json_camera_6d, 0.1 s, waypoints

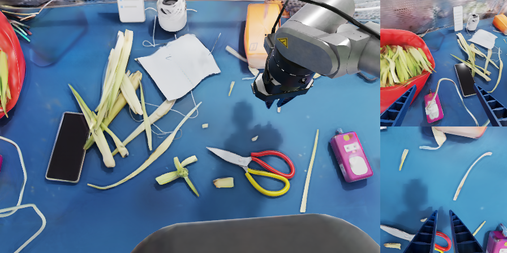R 195 -50 785, 0 37 93, 98 -18 7, 20. L -423 27 560, 26 -50 82, 95 27 -13, 101. Camera 779, 0 -35 -94
{"right": {"position": [0.195, -0.050, 0.785], "rotation": [-0.189, -0.913, 0.362, 0.982, -0.176, 0.068], "gripper": 0.020}, "left": {"position": [-0.423, 0.027, 0.560], "rotation": [0.161, -0.819, -0.550, 0.953, 0.274, -0.130], "gripper": 0.101}}

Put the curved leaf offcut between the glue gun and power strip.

{"right": {"position": [0.224, -0.089, 0.805], "rotation": [0.178, -0.923, 0.341, 0.984, 0.167, -0.059], "gripper": 0.020}, "left": {"position": [-0.423, 0.027, 0.560], "rotation": [0.161, -0.819, -0.550, 0.953, 0.274, -0.130], "gripper": 0.101}}
